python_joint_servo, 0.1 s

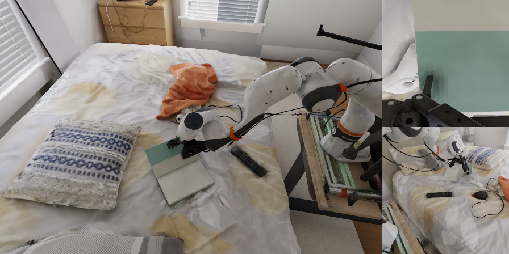R joints 20 61 -10 -70 -24 138 84, 784 118 74, 26 -35 -90, 78 63 -2, 89. Camera 604 788 962, 12 -66 -74, -98 -18 0
arm.servo_j([0.358, 1.073, -0.173, -1.229, -0.427, 2.411, 1.475])
arm.gripper.move(0.089)

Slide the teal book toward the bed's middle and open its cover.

arm.servo_j([0.330, 1.091, -0.152, -1.214, -0.416, 2.438, 1.434])
